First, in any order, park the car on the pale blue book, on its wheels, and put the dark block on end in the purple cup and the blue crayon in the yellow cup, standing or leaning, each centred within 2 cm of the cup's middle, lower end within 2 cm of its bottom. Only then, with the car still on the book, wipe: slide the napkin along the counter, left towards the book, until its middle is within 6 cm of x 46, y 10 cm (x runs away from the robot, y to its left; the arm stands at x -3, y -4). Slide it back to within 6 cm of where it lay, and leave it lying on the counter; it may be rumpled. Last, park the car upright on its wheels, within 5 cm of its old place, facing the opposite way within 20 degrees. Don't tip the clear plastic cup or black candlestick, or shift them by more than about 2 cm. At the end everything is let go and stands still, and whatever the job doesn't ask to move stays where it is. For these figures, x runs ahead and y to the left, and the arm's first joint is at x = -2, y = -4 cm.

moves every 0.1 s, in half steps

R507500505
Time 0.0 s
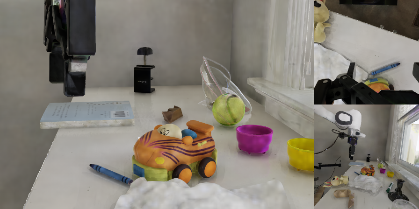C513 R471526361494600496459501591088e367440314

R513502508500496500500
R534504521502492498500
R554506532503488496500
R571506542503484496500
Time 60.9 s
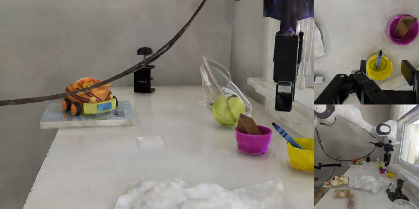C513 R542534383500600500536500593059e431450343

hold
hold
R496508499500500500486
R496516499500500500486
R496532499500500500474
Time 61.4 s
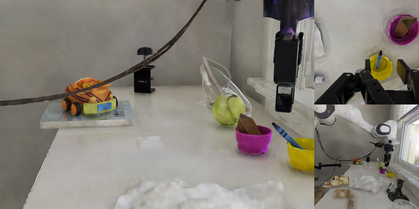C513 R542534384500600500536500593045e431450343

R496548497500500500484
R496554497500500498486
R500554500501500496495
R502546500
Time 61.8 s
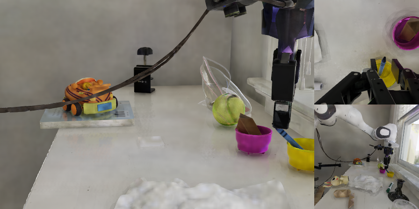C513 R542541383498600499536502593030e432451343

R502538500
R502524500503500496470
R502516500503500496470
R502510502503500496472
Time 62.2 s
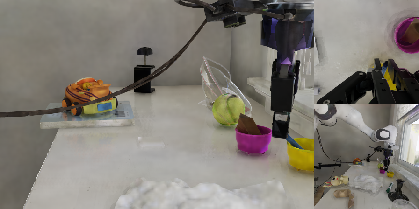C513 R541544383498600499536502593013e432452344

R504508501503500494482
R504508501503500494492
R500506500503500496494
R496506499500500498494
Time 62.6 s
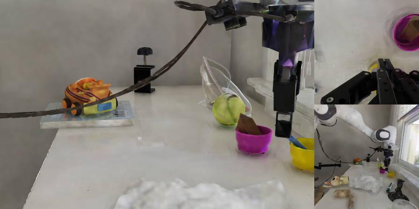C513 R543544384500600500536500593006e432451344

R494504497500500500494
R494504497
R494504499
R494504499
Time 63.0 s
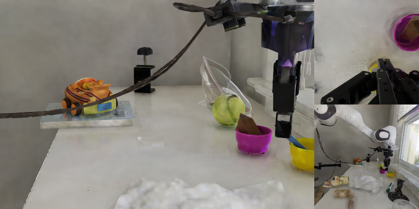C513 R543544383501600500536500593006e432451344

R494504499
R496502497
R501498496
R503498494
R507498495
R509498493
R511498491
R513500492
R513500492
R513502492
R513502494
R513500494500502502516
R513500494500502502516
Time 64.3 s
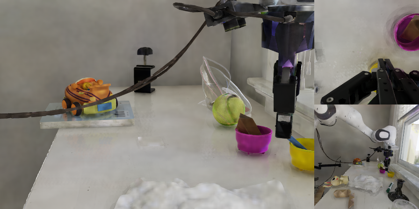C513 R543544383500600500536500593011e432451343

R513500494500502502516
R512494498500500502506
R512480502
R509470505
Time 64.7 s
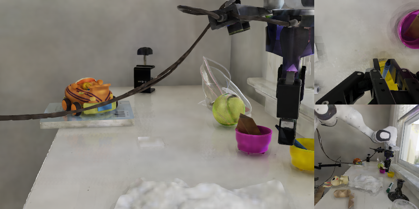C513 R544545382500600500537501593022e433452343

R507454507
R505442507
R503444505
R502450502
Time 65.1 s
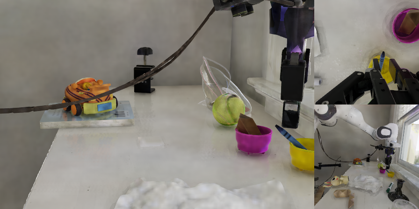C513 R545539382499600500536501593022e433452343

R498466502
R496478499
R496484499
R494486499
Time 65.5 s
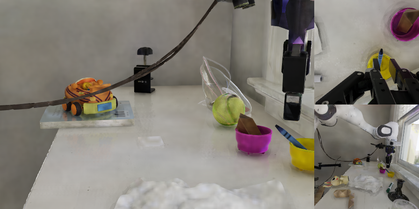C513 R545537382499600500536501593022e433452343

R496486499
R496488499
R496490499
R496494499
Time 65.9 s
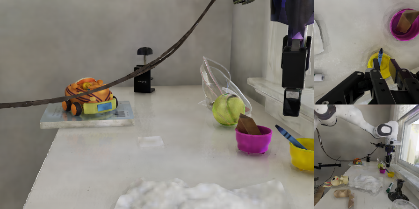C513 R545535382499600500536500593022e432451343

hold
hold
hold
R498504500
R500504500
R500504500
R500504500
hold
R500504500
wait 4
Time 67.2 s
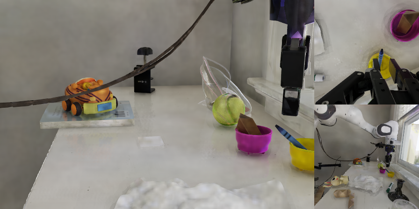C513 R544535382499600500536501593022e432451343

hold
R497500494500502498500
R492500487500506498500
R476498468500512498500
R462496450500518498500
R450492435501524496500
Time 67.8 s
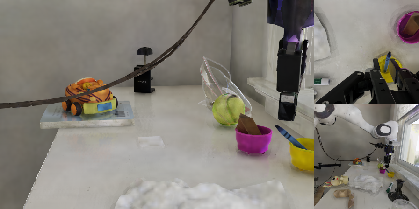C513 R541536378498600499540501592022e430450341

R442490425501528496500
R436490423501530494500
R434490422501530494500
R432492422499530494512
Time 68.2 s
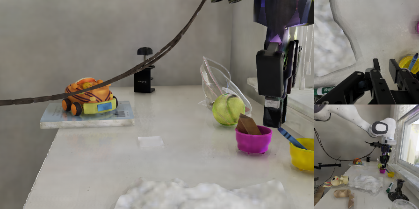C513 R534535368497600500551501586023e422444336

R432492422499530494512
R434494420497530494522
R436494419497530494513
R436494419497530494524
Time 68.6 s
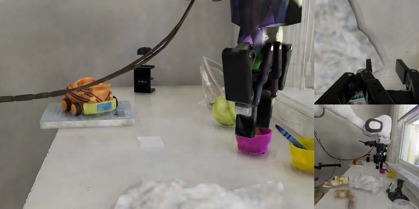C513 R524535357497600501561501579045e413440331

R438494419497530494515
R438492419497530494512
R438492419497530492506
R442492421497530492500
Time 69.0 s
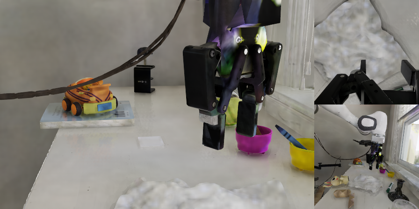C513 R516535346497600501571502570058e404438326

R447494428497528492500
R457494442497524494500
R468504453497520494500
R479512463497518494500
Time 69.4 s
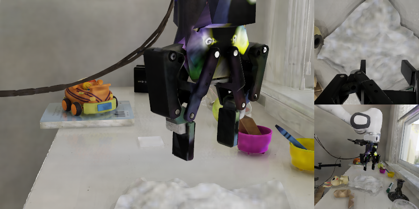C513 R509535339497600502578501563059e396437322

R486516468495516493500
R490516472495514493500
R493514475495512493500
R497508477497510494500
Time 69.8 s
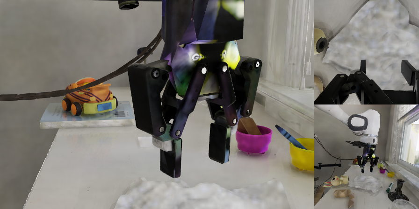C513 R506538336497600501580502560059e394436321

R501508480497510494500
R502508482497510494500
R504510484497510494500
R504506486497510494500
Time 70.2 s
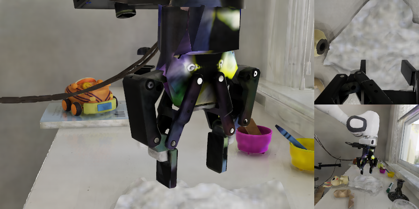C513 R506540335497600501582501558059e394436321

R506502487497508494500
R508498489497506494500
R508496489497506494500
R508496489497506494500
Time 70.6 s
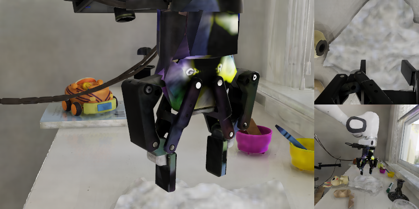C513 R506541335498600501582501557059e394436321

R508496489497506494500
R504496488497504495500
R501496492
R501496496
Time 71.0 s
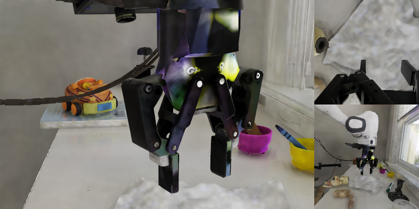C513 R506540334500600500583500555059e393436321

hold
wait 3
R502510502
R502520502
R502542502
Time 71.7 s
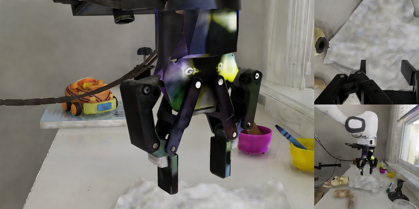C513 R506541334501600500583500555059e393436321

R504560501
R504574501
R506580501
R506568501
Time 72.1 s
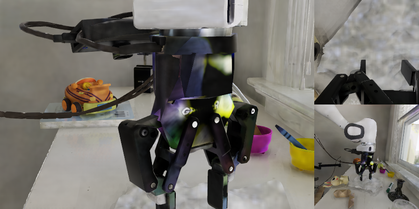C513 R506550334501600499583500555059e396437322

R506554503
R509532511
R511516522502498502500
R512512546502494502500
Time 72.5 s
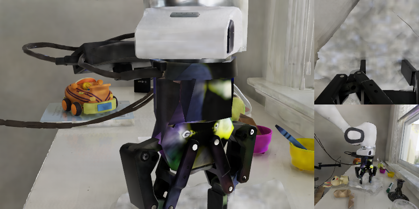C513 R506554334501600499583500556059e398437323

R511512570502490502500
R503512593502486502500
R498514605501484504500
R484514603501484504500
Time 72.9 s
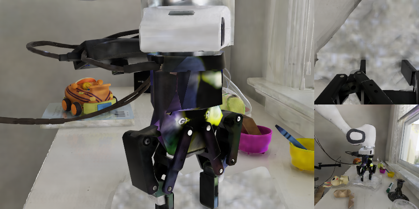C513 R505554345502600499579499562059e398437324

R474514599501484504500
R458514589501486504500
R443514581503488505500
R424514566503488505500
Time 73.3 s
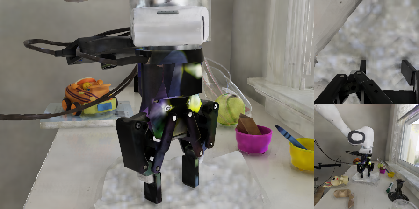C513 R501554357502600498573500568059e397437325

R407514558503490505500
R396514550503490505500
R391514546503490505500
R391514542503492505500
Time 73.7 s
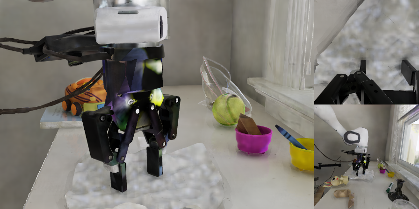C513 R490554365502600499569500573059e390436323

R400514539503492505500
R417514533503494505500
R429514533503496505500
R441514530503500506500
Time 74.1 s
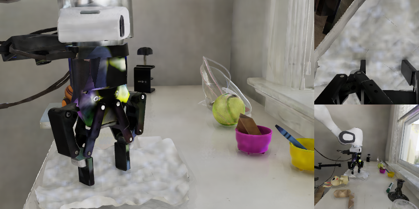C513 R480554369503600498566499575059e383436320

R449514531503502506500
R456514528503502506500
R458514527503502506500
R462514525503502506500
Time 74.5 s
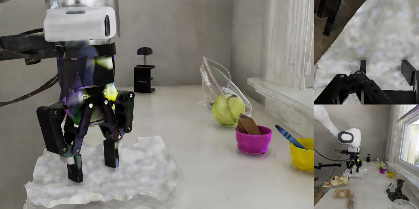C513 R476554371503600498566499575059e380437319

R462514525505502507500
R464514527505502509500
R464514527505502509500
R468514524503502508500
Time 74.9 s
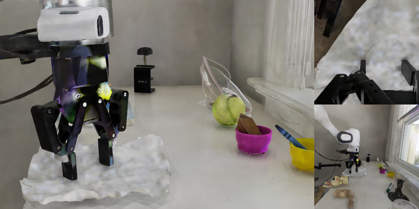C513 R474554373503600498566499575059e379437319

R471514520503502506500
R474514517503502508500
R476512515503502508500
R478512515503502508500
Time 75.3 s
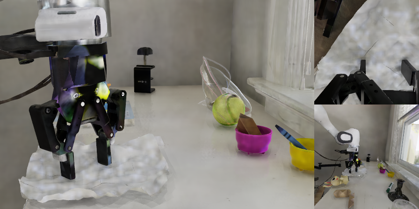C513 R474554373503600498566499575059e379437319

R478512513503502508500
R478512511503502506500
R481512509503500506500
R481512507501500506500
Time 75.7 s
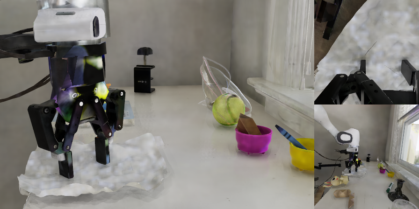C513 R473554374503600499566499575059e379437319

R483512506501500506500
R483512506
R483512504
R485512504
R485512504
R485512504
R485512504
R485512504
R485512504
R485512504
R480512511
R476512517
R467512536501502506500
R460512555499504506500
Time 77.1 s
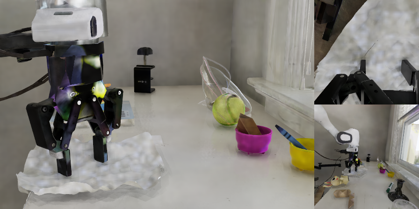C513 R472554377502600500567498574059e379437319

R462514574499504506500
R466514584499502506500
R475514592499502506500
R487514593499502506500
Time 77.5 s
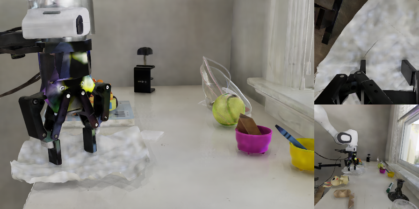C513 R466554387503600499567498574059e379437320

R496514574501502506500
R507514570501502506500
R512514562501502506500
R516514561501500506500
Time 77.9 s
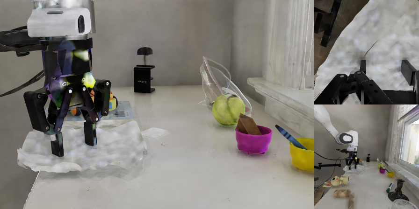C513 R466554394503600499567499574059e383436324

R513514550501500506500
R518514545501500506500
R521514539
R523514535
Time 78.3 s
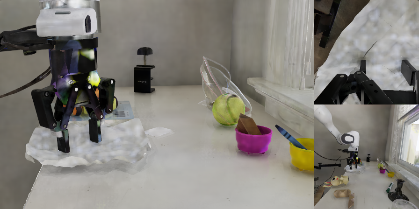C513 R467554398502600500567499574059e386436326

R523514535
R520514529
R523514527
R525514526
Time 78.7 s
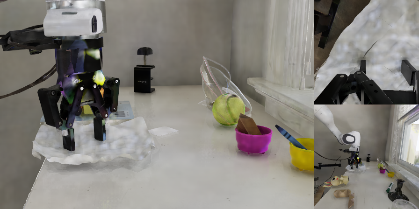C513 R469554400502600500567499574059e388436327

R525514524
R521514521
R520514517
R516514514
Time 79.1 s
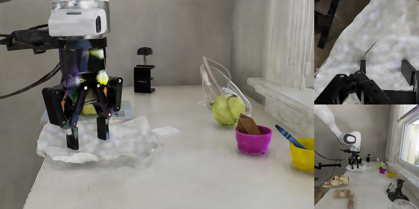C513 R470554401502600500567499574059e389436328

R516514514
R515514512
R515514512
R515514512
R515514512
R515514512
R515512512
R515512512
R515514512
R515514512
R516512502
R515512492
R517512466
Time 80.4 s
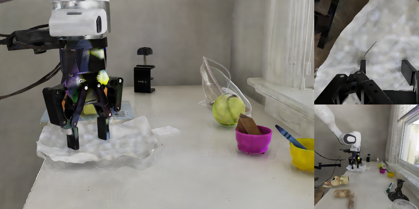C513 R470554401502600500567499574059e389436328

R518512440499504504500
R526514413
R527514391
R536514384497502504500
